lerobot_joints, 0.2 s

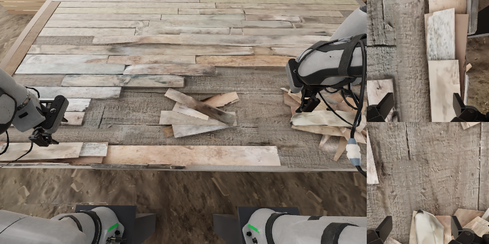R joints 3 -4 -19 -142 -10 138 -93, 451 -444 152, -1 -8 -100, 100 -9 0, 90. L joints -10 -19 40 -160 24 144 101, 327 476 112, -1 2 -100, -100 3 2, 90. Camera 72 4 706, 46 0 -89, 1 -100 0
{"right_j1.pos": 3.1, "right_j2.pos": -4.3, "right_j3.pos": -18.5, "right_j4.pos": -141.6, "right_j5.pos": -9.7, "right_j6.pos": 137.8, "right_j7.pos": -93.4, "right_grip.pos": 100, "left_j1.pos": -9.6, "left_j2.pos": -18.6, "left_j3.pos": 40.3, "left_j4.pos": -160.2, "left_j5.pos": 24.1, "left_j6.pos": 143.8, "left_j7.pos": 101.0, "left_grip.pos": 100}

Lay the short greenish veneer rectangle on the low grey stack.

{"right_j1.pos": 3.1, "right_j2.pos": -4.3, "right_j3.pos": -18.5, "right_j4.pos": -141.6, "right_j5.pos": -9.7, "right_j6.pos": 137.8, "right_j7.pos": -93.4, "right_grip.pos": 100, "left_j1.pos": -18.7, "left_j2.pos": -16.8, "left_j3.pos": 34.2, "left_j4.pos": -159.1, "left_j5.pos": 18.2, "left_j6.pos": 142.1, "left_j7.pos": 95.6, "left_grip.pos": 100}
